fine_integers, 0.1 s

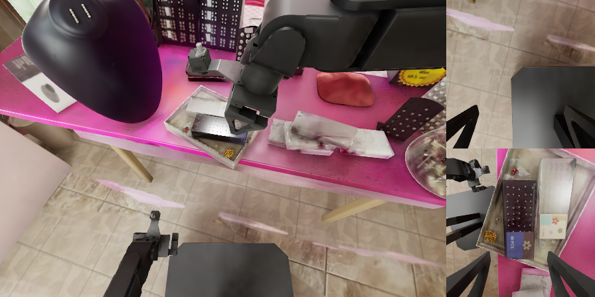R 457 -3 88, 5 25 -97, 98 -20 -1, 67. L 284 250 -398, 27 0 -96, -1 -100 0, 99. Base. Camera 217 26 381, 50 0 -87, 0 -100 0
45674,-310,8763,-22918,-18734,-2913,6699,28392,25013,-39838,-31115,179,-4220,9939,0,0,0

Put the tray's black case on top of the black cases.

45650,-365,8719,-22935,-18727,-2894,6155,28391,25041,-39838,-31101,163,-4241,9934,0,0,0
